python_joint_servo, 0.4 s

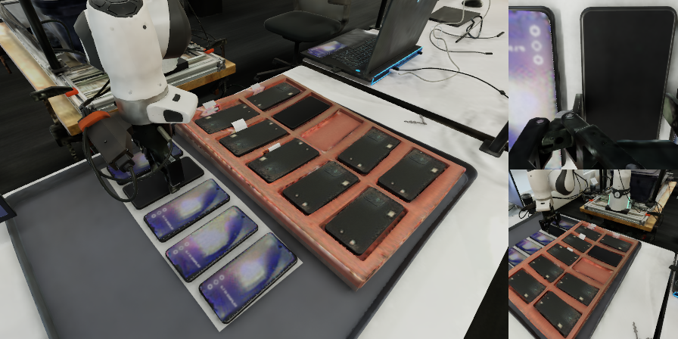R joints -56 30 20 -132 -26 158 -97, 430 -281 16, 0 -1 -100, -99 11 0, 75. Camera 858 -480 466, -47 54 -69, 74 67 2
arm.servo_j([-0.983, 0.516, 0.350, -2.301, -0.459, 2.765, -1.689])
arm.gripper.move(0.075)

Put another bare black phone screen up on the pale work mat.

arm.servo_j([-0.982, 0.535, 0.348, -2.281, -0.460, 2.763, -1.690])
arm.gripper.move(0.044)
